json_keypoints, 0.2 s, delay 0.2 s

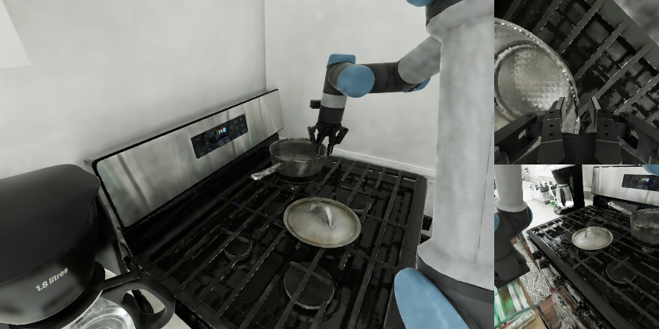R 472 -389 118, 7 6 -100, -74 -67 -9, 31. Camera 218 364 485, 55 -69 -47, -80 -59 -6
{"arm": {"points": [464.1, -397.2, 237.2, 490.8, -372.5, 120.1, 453.5, -406.3, 115.4]}}

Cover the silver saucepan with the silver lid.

{"arm": {"points": [462.6, -394.7, 272.5, 493.6, -366.3, 155.9, 447.9, -407.7, 150.1]}}
